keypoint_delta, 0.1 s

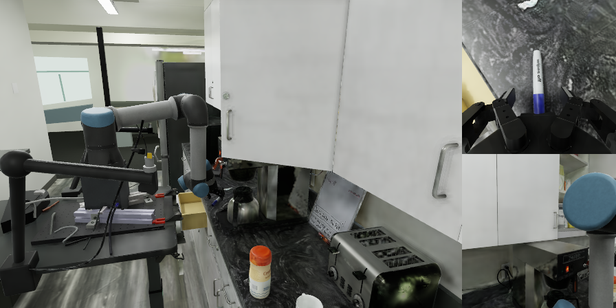R -94 721 1553, 20 88 43, 93 -4 -35, 70. Camera 756, 0 28 96, 100 0 0

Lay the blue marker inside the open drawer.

R501506503496501501504500496
